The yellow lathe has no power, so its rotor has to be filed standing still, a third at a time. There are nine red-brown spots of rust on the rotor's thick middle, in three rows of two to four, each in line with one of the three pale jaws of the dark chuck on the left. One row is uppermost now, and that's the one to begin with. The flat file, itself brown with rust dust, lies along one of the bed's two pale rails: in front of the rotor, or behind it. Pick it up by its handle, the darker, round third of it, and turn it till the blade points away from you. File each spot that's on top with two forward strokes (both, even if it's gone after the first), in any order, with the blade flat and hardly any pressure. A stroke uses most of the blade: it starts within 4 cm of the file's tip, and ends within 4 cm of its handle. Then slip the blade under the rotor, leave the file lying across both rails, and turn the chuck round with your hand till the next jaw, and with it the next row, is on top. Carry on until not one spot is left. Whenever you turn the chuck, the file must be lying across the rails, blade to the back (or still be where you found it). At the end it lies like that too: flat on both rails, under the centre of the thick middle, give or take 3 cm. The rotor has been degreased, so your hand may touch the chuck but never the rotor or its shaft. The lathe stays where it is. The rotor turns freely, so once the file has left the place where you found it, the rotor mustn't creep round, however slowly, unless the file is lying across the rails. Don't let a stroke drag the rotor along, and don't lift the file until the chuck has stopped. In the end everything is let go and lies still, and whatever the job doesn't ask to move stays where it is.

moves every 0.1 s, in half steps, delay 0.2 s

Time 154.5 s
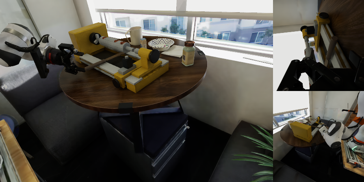C538 R434575407595523480480597513086e363463348

R493486498504504500500
R495488498
R497490497
R497492497
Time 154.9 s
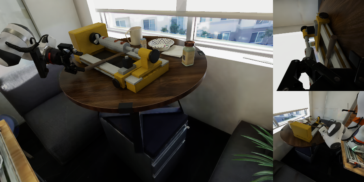C538 R433574407595523479480597514086e364463349

R499492496
R499494496
R499496496
R499498496
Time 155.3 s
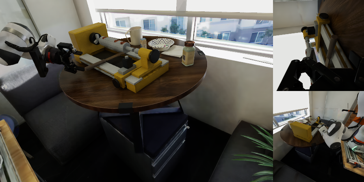C538 R433573407595523478480597515086e364463348

R499500496
R499502496
hold
hold
